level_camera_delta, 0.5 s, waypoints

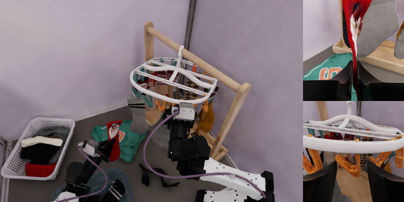R 94 548 459, 12 -19 97, 99 2 -12, 50. L -183 748 441, 48 -21 85, 86 -4 -50, 5. Camera 1013, -1 74 67, 100 1 0

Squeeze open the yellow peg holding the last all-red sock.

R497501500500499497501 L426495502504481502495
